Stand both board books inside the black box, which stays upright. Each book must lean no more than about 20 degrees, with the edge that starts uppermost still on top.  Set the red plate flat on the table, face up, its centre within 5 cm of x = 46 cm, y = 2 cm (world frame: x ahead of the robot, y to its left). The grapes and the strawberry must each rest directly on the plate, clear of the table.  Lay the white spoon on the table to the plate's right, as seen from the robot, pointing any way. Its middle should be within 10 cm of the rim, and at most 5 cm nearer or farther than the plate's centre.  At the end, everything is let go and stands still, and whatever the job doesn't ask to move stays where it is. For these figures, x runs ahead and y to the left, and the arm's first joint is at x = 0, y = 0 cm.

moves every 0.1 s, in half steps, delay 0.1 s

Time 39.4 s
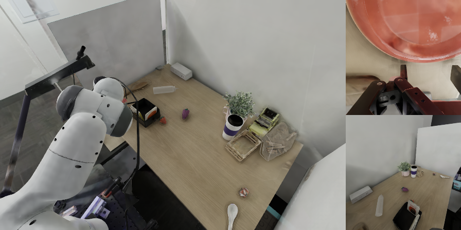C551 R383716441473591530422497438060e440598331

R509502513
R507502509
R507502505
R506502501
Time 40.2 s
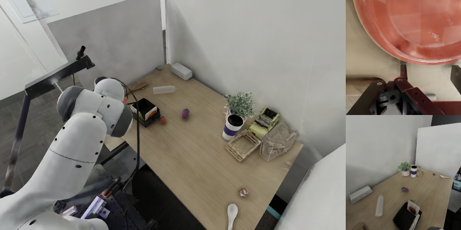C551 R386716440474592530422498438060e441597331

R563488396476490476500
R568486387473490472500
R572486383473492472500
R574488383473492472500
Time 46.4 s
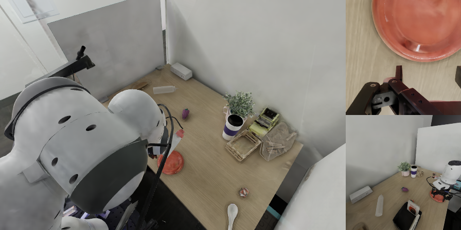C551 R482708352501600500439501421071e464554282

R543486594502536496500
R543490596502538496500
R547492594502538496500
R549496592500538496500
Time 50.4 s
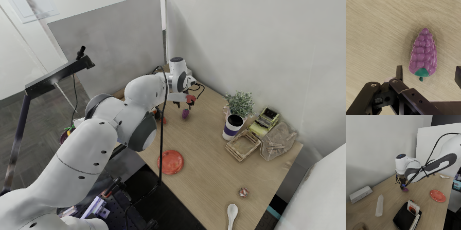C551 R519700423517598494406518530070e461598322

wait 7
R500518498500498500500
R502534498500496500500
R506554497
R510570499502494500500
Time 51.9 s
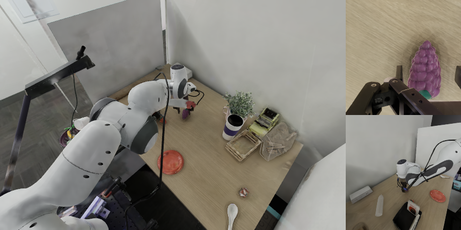C551 R519713419515599492406517529070e462604323

R516514521506494497489
R514504521506494497489
R510502519506494497482
R508504517506496497491
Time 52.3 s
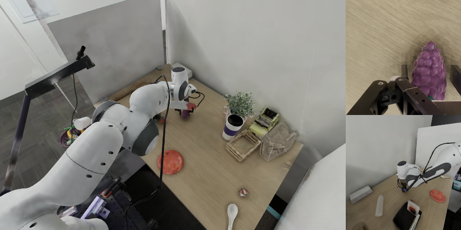C551 R520714420515599492406517529057e462607323

R505506516506496497460
R503508512504498498460
R503506506502498498460
R500506502500498498460
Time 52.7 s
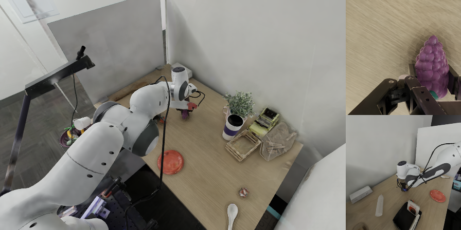C551 R520714422516599495405517528040e462608323

R500506500500500498460
R500506498500500500460
R498482498
R498460498
R494432499
R492408497
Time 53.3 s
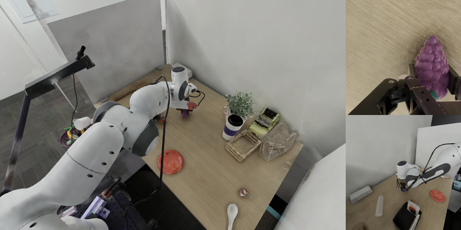C551 R521713423516599496405517527040e462607323

R491414495
R487434485
R482460476492500505490
R479476470492502505490
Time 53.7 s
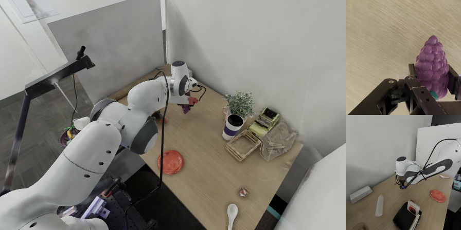C551 R522705426519598498406518528040e461604323

R479480470492502505490
R481478472492502505490
R486476475492502505490
R488480479494502505490
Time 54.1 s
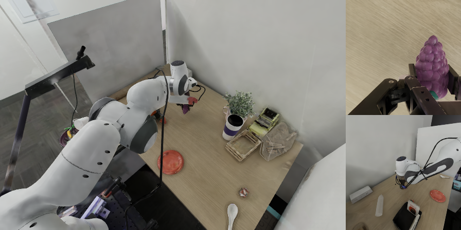C551 R521703424518598496405518527040e461601322

R488492483
R491502489
R493510495
R496510500
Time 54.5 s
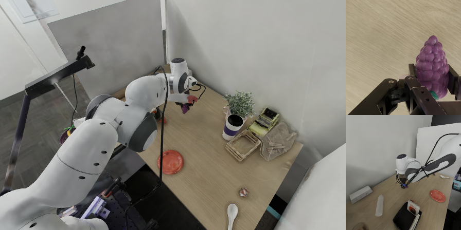C551 R520701422516599494405517527040e461598322

R500506504
R503502508
R503500510
R505500510
R505500508
R505500508
R505500508
R505502508
R505502508
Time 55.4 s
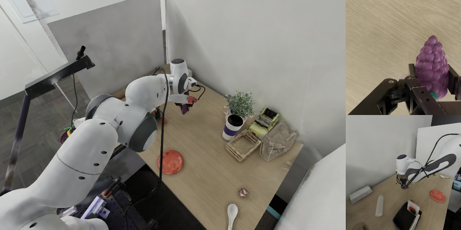C551 R519702422516599494405517527040e461598321

R503504506
R503506506
R502506504
R500506504
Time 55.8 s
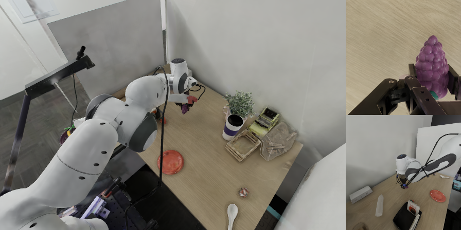C551 R519701422516599494405517528040e461598322

R500506504
R500504504
hold
hold
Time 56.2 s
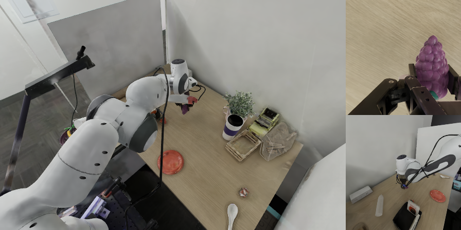C551 R520702422516599495405517528040e461599322

hold
hold
hold
hold
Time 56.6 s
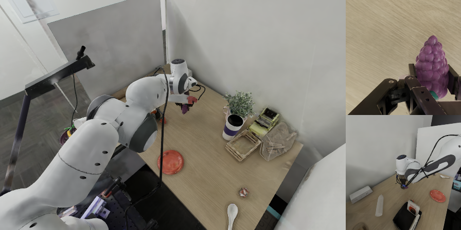C551 R519702423516599495405517528040e461599322

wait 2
R491498473
R483496449
R475496422
R468488396
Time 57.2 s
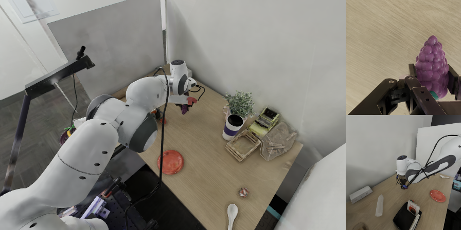C551 R518704421516599497405516527040e462596320

R463478379
R458472369
R453470364496502496490
R453470362496500496490
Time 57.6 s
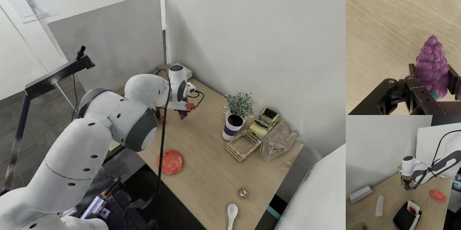C551 R515704410514599497405515528040e462584315

R451472362495500494490
R451472364496500496490
R452474366
R452472368
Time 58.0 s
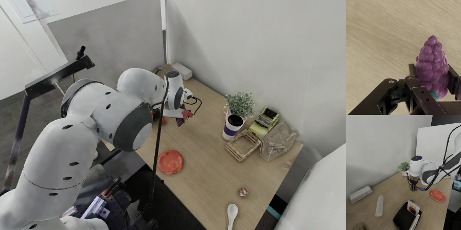C551 R510703396514599496405515528040e461572309

R454472370
R454472372
R452474374
R452474376
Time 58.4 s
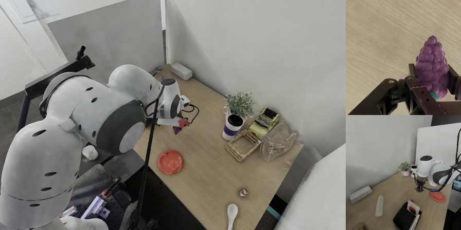C551 R505703382514599495405515528040e458563303

R452476376
R455476378
R455476378
R455478380
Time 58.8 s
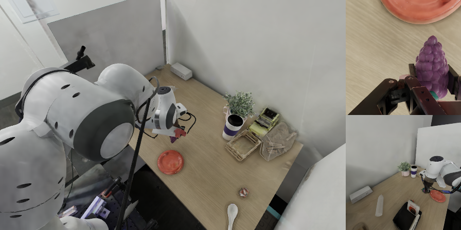C551 R500703368514599495405515528040e455556297

R453480382
R453482384
R453490386
R456494396
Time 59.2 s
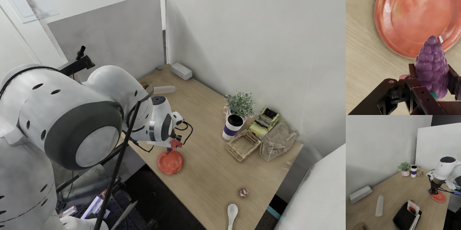C551 R495704354515599494405516527040e452551292

R464494417
R473504442
R481512464
R484518477
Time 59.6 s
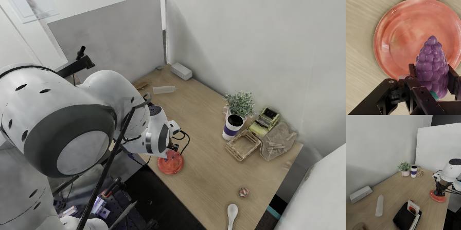C551 R492706345515599494405516528040e451550291

R485522485
R485522489
R487522491
R491520493
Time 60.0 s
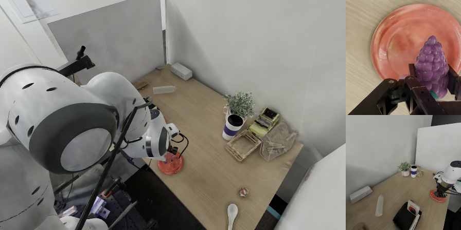C551 R491709344515599495405516528040e452551292

R493518495
R496518496
R498518498
R498512498
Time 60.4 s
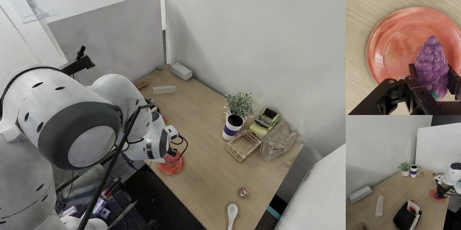C551 R491712343515599495405516528040e452552294

R498508500
hold
hold
hold
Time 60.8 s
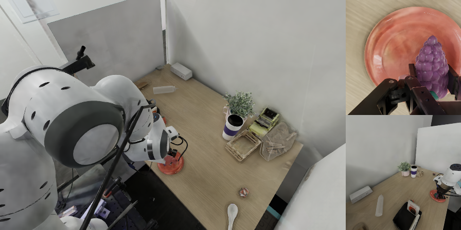C551 R491713343515599495405516528040e453553295

R498498498
R498498498
R498498498
R498498496
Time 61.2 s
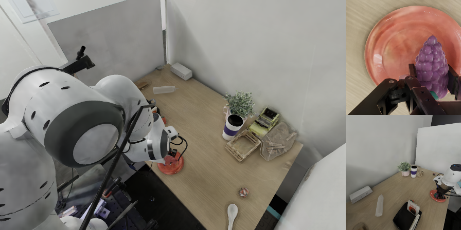C551 R491713343516599495405517527040e453553295

R498498496
R498498496
R496498496
R496498496
R496498496500500500518
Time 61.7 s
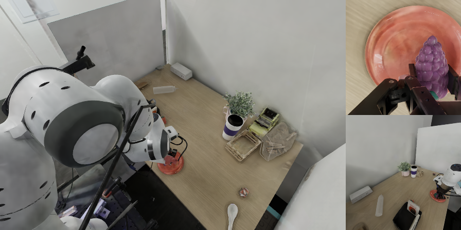C551 R491713343516599495405517527040e453553295

R498498496500500500518
R498498498500500500518
R500496498500500500512
hold
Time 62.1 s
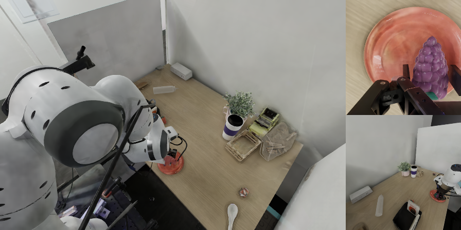C551 R490713343516599495405517527058e453553295

hold
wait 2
R496470500500498500500
R490446503502494500500
R488430517502482504500
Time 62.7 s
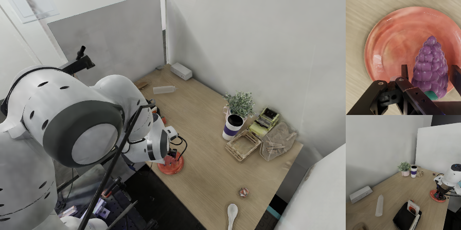C551 R490711344516599496405517527058e452552293

R487424529503474506500
R492438541501468508500
R494456549501468508500
R495476551501460510512
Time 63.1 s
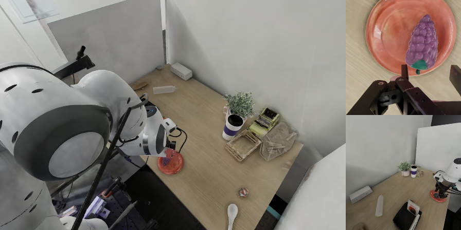C551 R488702351514599502402514514058e450548288

R497490555501454512512
R501496560503450514509
R504500568505448516500
R505506578505446516500
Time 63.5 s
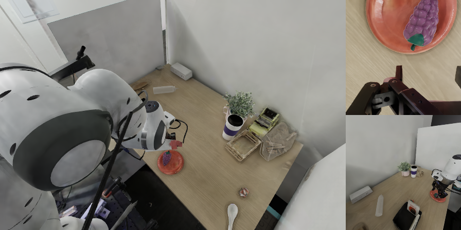C551 R487698358509599508401510490071e452548285

R504508586506446518500
R503510596506446520500
R501510602508446519500
R502510608510446521500
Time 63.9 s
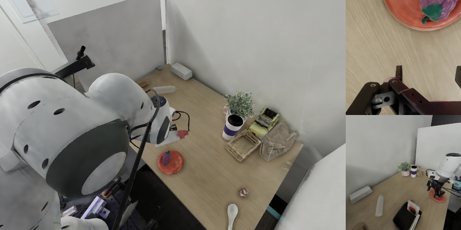C551 R487697368502599512407506463071e459552285

R500510610510446521500
R500510610510446523500
R500508608510448523500
R500508604510448523500
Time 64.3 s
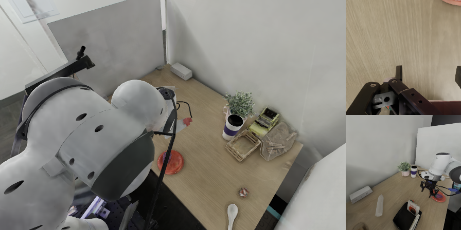C551 R487697381492599514421503439071e468559285

R499506600512448523500
R499506595512448525500
R500504588512448525500
R502504584510456523500
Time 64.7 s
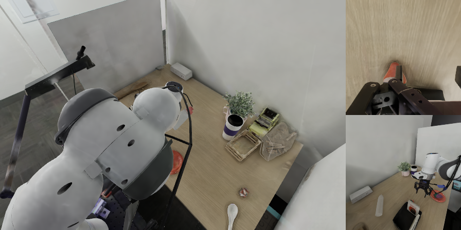C551 R486698392482597514441501420071e475568287

R501504580510464521500
R501504572508474519500
R498508562506482518500
R495512555505488516500
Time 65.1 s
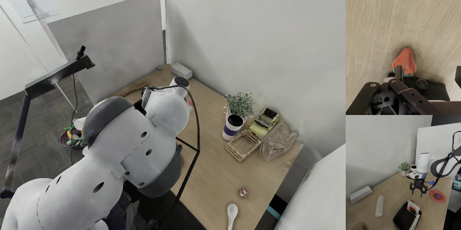C551 R487698400475596513454501411071e480575290

R494512547503492514500
R494512541503492512500
R495512537503494512500
R497512532503494510500
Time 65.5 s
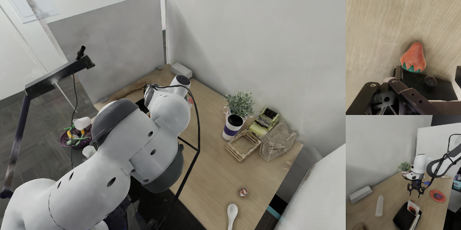C551 R486699404473595514458501409071e481580293

R497512530503494510500
R500510524501496510500
R502508520501498510500
R503506516501498508500
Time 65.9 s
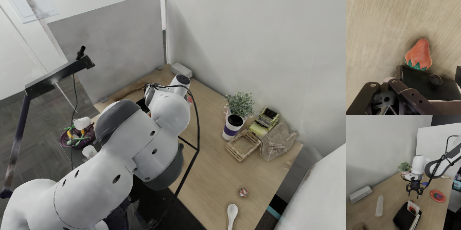C551 R485700406472595514459501409071e481582294

R503506514501498508500
R503504512501498508500
R501504510501500508500
R501504510501500508500
